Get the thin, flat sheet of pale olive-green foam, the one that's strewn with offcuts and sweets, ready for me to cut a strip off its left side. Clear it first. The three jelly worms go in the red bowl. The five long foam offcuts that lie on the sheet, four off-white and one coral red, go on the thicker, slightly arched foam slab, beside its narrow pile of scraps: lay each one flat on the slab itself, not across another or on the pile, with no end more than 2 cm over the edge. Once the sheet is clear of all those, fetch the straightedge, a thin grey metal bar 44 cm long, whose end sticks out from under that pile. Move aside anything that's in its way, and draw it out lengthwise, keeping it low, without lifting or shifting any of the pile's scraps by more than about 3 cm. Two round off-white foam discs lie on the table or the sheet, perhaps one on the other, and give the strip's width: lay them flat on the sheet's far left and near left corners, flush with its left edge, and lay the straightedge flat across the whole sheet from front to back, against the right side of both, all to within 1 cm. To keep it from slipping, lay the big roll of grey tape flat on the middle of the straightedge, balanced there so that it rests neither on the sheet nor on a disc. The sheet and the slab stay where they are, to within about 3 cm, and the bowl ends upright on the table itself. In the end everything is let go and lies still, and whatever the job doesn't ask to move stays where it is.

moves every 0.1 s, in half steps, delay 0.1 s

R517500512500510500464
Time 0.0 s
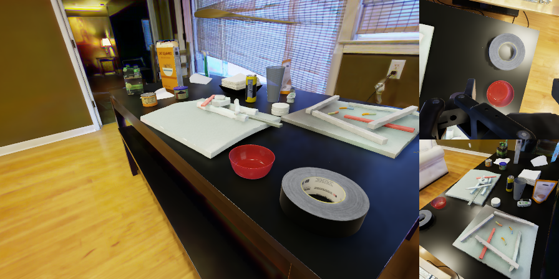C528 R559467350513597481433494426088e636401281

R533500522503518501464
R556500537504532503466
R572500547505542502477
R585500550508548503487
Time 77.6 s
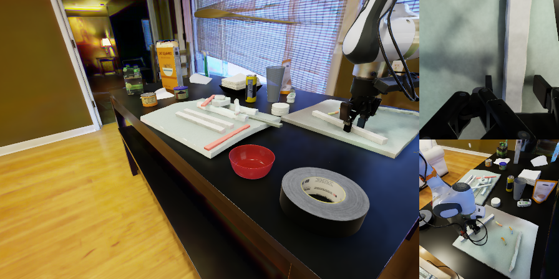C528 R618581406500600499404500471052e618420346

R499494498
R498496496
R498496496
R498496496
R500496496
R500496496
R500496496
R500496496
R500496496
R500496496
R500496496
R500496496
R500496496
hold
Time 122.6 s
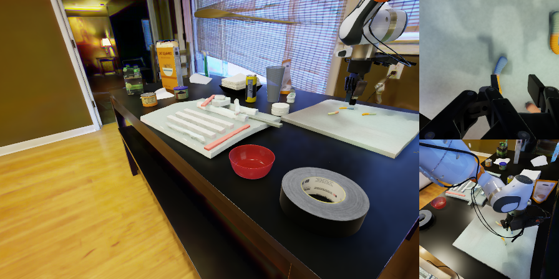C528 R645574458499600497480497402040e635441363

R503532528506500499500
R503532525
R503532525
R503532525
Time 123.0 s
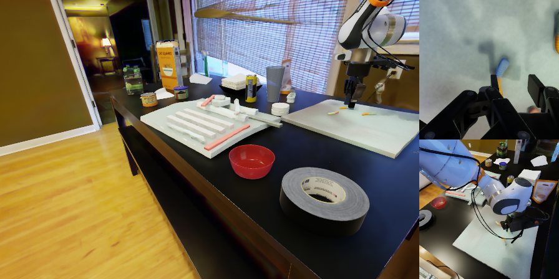C528 R645578458499600497480497402040e635443364

R503526525
R504520527
R504516527
R504514527
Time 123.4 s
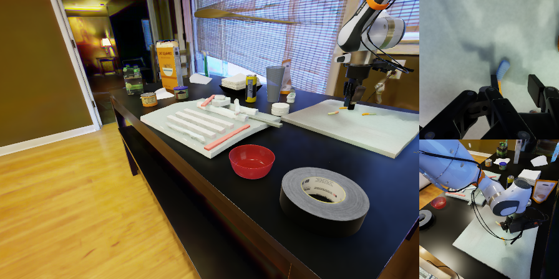C528 R645579458499600497480497402040e635444364

R503514525
R503516525
R503514521
R503512514
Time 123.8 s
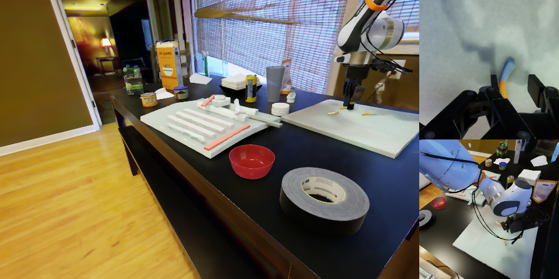C528 R645580460500600499480499402040e635445365

R503506510
R500502504
R501498502
R501496497
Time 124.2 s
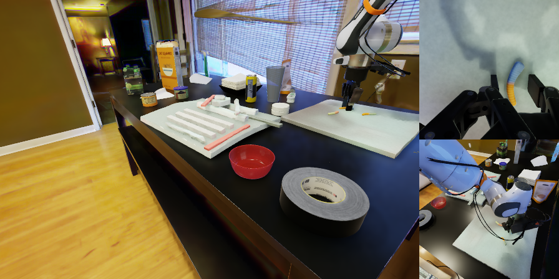C528 R645582461500600500480500402040e636447366

R500496496
R500498496
R500498496
R500498496
R500498496
R500498496
R500498496
R500498496
R500498496
R500498496
R500498496
R500498496
R500498496
R500496496499500498460
R500496496499500498460
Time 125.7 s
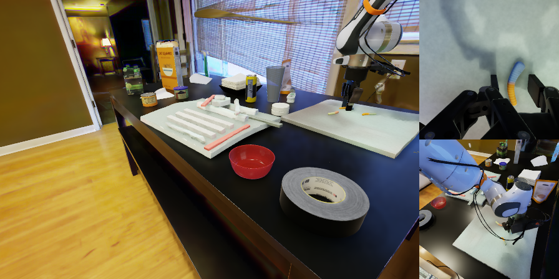C528 R645582462500600500480500402038e636447366

R500496496499500498463
R500498496499500498473
R498498496499500498483
R499498498499500498491
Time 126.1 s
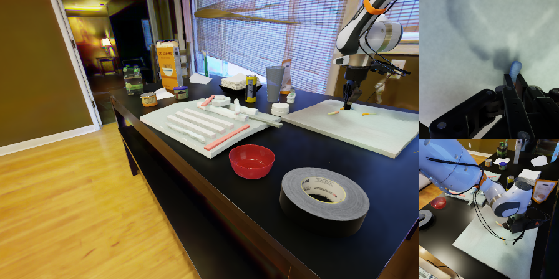C528 R645581461500600500480500402008e636447366

R500498500500500500492
R500498500500500500492
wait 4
R502480499
R500460500
R478434482
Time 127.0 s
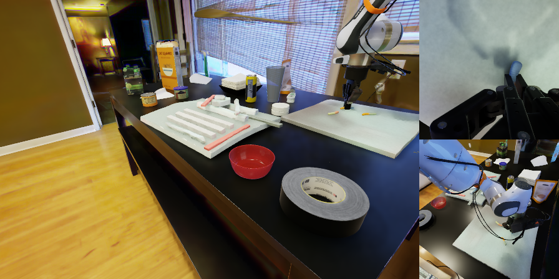C528 R645580461500600500480500402007e635446365

R454414460
R432426440
R420446428
R419466422496498500493
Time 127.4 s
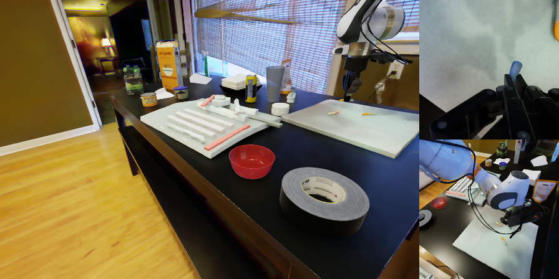C528 R640570458500600501480501402007e633438361

R420484424
R423492431
R426494436503498501493
R425494439
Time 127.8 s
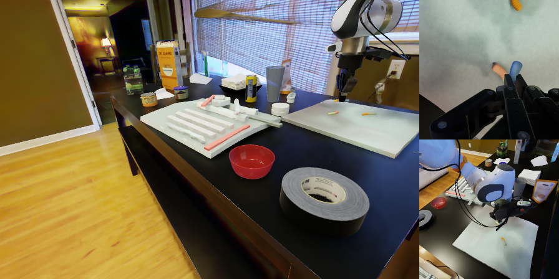C528 R627568447501600497481497402007e628430356

R424494441505496502493
R422492442505496502493
R423492444505496502493
R422492445505498502493
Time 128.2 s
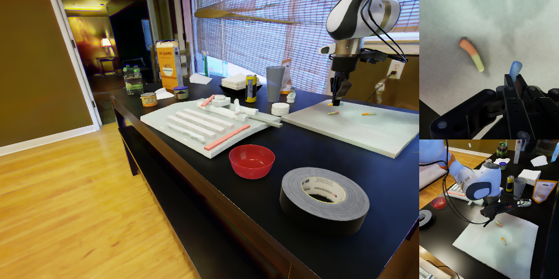C528 R616568437500600497482497402007e624425351

R422492447506498499493
R422492447506498499493
R421490448505498502493
R422490450505498502493
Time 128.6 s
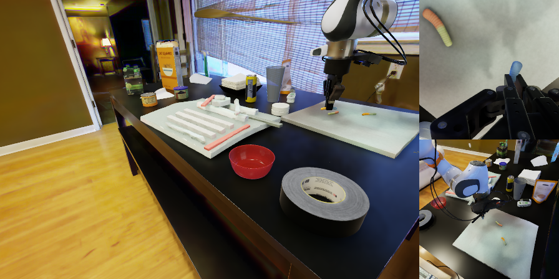C528 R605568427501600497483497401007e619421347

R424490450505498502493
R422490451505498502493
R422490451505498502493
R420490450505498502493
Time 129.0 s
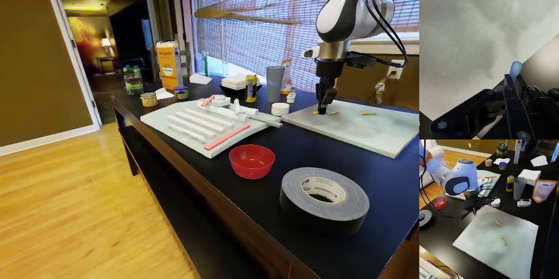C528 R593568418501600497484497401007e616418343

R419490453505498502493
R419490453505498502493
R419490453506498504493
R417490454506496504493
